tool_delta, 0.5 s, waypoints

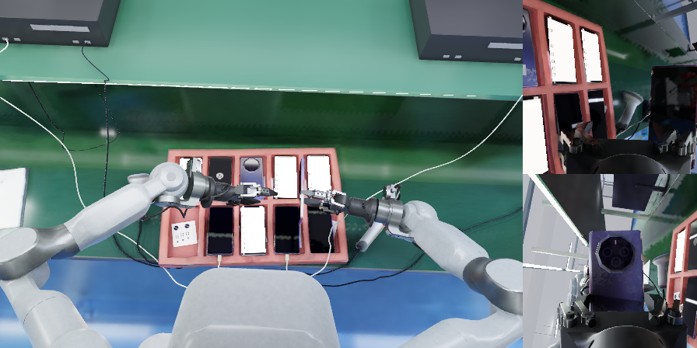R 124 1053 488, -98 -2 21, 1 99 17, 77. L 31 1096 502, 85 51 12, 53 -84 -12, 88. Camera 1314, 1 88 47, 100 -1 0

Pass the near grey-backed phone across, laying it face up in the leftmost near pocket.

R500500500500500500459 L519567525436503500501
